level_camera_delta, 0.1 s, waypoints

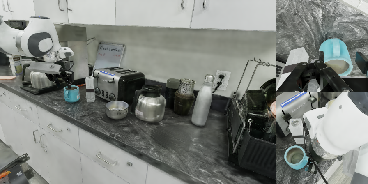R -383 276 744, 3 95 32, -99 0 10, 61. Camera 394, 3 35 94, 100 -8 0

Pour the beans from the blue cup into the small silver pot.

R497471463498497500499
